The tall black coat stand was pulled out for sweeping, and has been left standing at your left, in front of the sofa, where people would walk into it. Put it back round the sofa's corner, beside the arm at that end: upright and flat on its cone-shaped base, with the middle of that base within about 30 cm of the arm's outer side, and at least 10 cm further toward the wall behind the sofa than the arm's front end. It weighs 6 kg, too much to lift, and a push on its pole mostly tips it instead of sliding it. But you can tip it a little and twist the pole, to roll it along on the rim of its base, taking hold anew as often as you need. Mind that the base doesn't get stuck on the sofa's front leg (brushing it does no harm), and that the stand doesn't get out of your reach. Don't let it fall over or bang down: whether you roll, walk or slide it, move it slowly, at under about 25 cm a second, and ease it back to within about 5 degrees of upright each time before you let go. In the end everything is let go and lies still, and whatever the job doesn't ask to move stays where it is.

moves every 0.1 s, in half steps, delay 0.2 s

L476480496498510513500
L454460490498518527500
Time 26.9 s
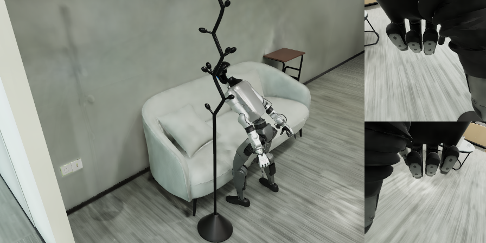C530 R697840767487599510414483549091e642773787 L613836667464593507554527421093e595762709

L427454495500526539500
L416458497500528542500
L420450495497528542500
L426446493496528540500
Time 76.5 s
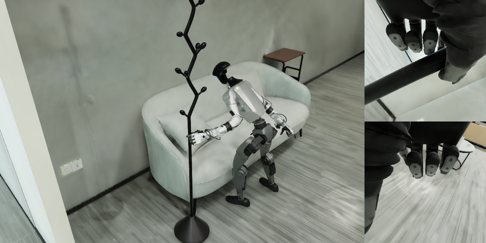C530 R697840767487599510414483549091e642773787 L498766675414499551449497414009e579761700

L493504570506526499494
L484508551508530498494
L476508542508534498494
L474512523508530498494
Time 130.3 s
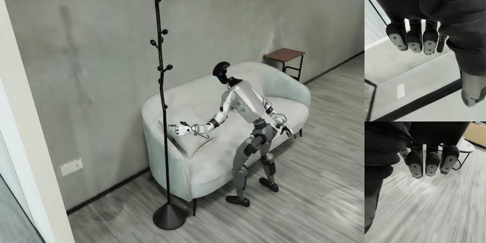C530 R697840767487599510414483549091e642773787 L481753686445497584416496445074e553751700

hold
hold
hold
hold
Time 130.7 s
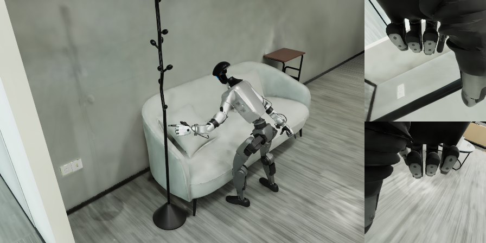C530 R697840767487599510414483549091e642773787 L481753686445497584416496445074e553751700

done
